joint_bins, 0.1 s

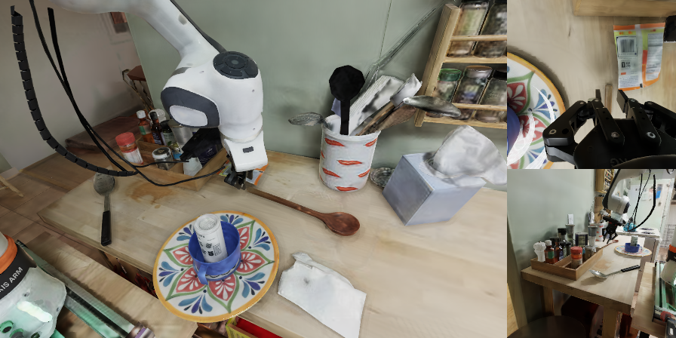R joints -10 14 -22 -136 51 147 16, 457 -246 61, 28 22 -94, 96 -7 27, 33. Camera 22 -546 469, 69 43 -58, 48 -87 -8

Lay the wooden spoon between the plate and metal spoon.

138 132 119 132 108 129 149 97
